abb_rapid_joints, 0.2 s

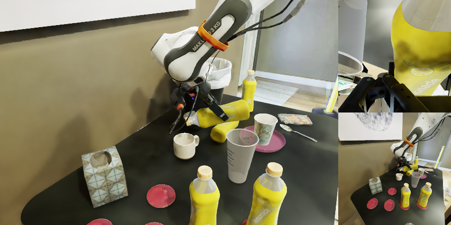R joints 12 39 -9 -93 -19 99 144, 547 -63 187, -47 -44 -77, 72 -69 -5, 61. Camera 219 573 564, 61 -65 -46, -75 -66 -5
MoveAbsJ [11.9,38.7,-9.2,-93.5,-19.0,99.4,144.0], vmax, fine, tool0;
g_MoveTo 60.9;

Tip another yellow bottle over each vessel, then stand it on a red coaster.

MoveAbsJ [14.0,49.8,-11.2,-77.1,-21.8,85.7,144.3], vmax, fine, tool0;
g_MoveTo 21.3;
